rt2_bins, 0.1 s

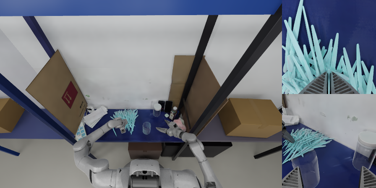R 482 -167 216, 63 57 -53, 67 -74 0, 107. L 576 211 45, 44 -4 -90, -22 96 -15, 4. Camera -74 7 1358, 63 2 -77, 2 -100 -1

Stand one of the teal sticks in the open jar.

0 128 128 128 128 128 128 25 128 128 128 128 128 128 255
